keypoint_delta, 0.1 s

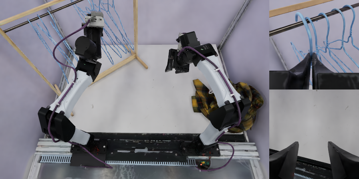R 173 701 510, -28 84 46, 95 30 3, 56. L -199 454 623, -5 -41 91, 95 25 17, 4. Camera 962, -3 87 49, 100 3 0

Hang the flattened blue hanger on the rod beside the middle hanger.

R500499500496498500504500501 L497496500496495498505498500
